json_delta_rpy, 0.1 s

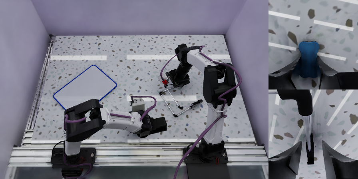R 380 -218 30, -10 22 -97, 90 43 1, 44. L 153 12 21, 62 15 -77, 21 -98 -1, 30. Camera -185 28 969, 49 0 -87, 0 -100 0

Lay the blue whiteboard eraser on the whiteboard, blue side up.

{"right": {"position": {"x": 0.3, "y": -0.2, "z": 3.6}, "rotation": {"roll": -0.3, "pitch": -0.1, "yaw": 0.1}, "grip": 0.51}, "left": {"position": {"x": 0.2, "y": -0.2, "z": 3.3}, "rotation": {"roll": 0.0, "pitch": -0.1, "yaw": 0.1}, "grip": 0.00}}
